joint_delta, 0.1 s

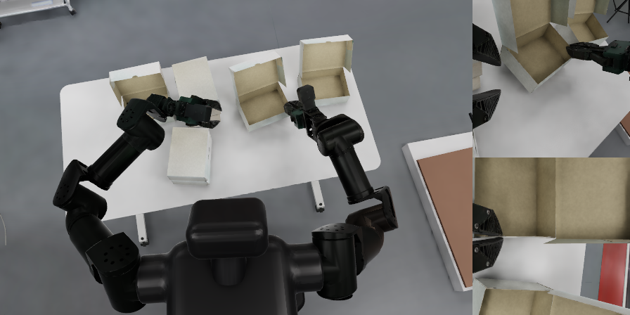R joints -22 -36 18 -98 -42 55 -2, 589 -249 69, 69 23 -69, 31 -95 -1, 2. L joints -53 39 -56 -101 -3 21 -63, 513 17 182, 16 -61 -77, -88 27 -40, 34. Camera 4 -26 1320, 30 -1 -95, -7 -100 -1

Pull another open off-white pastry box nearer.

R489429546517529442631498 L500500500500500500500499
